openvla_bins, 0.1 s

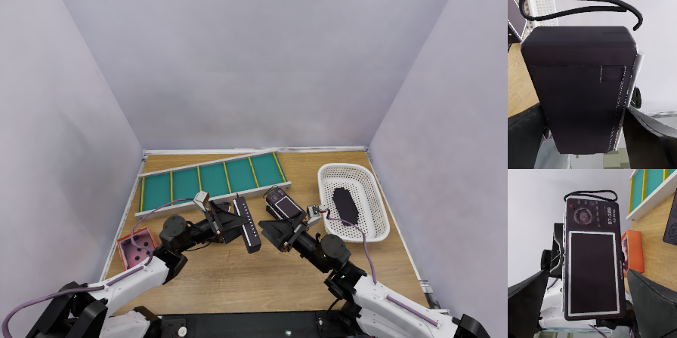R 35 169 682, -73 -55 41, 11 49 86, 85. L -32 162 700, 87 -39 29, 4 -54 -84, 76. Camera 887, -1 -62 -78

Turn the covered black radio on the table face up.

128 128 128 128 128 128 254 128 128 128 128 128 128 181
